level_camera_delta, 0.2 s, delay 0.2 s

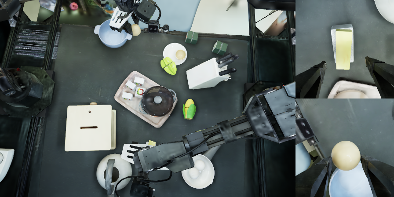R -50 637 416, 28 95 -13, -47 2 -88, 37. L 6 686 -30, 2 100 1, -98 1 21, 56. Camera 754, 0 97 22, 100 0 0

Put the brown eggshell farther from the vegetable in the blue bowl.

R418541519498481498489 L503499498500499500501
